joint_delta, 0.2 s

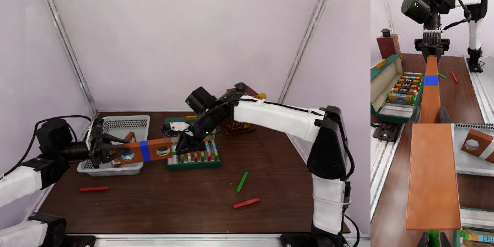R joints 51 113 105 -52 -30 -41, 236 30 198, -12 65 -75, 98 18 0, 11. L joints -12 52 25 19 67 8, 205 197 254, 18 -98 -5, -98 -18 -1, 21. Camera -176 10 659, 77 0 -63, 0 -100 0

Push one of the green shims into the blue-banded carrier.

R515511512533488508489 L501501498514503491479
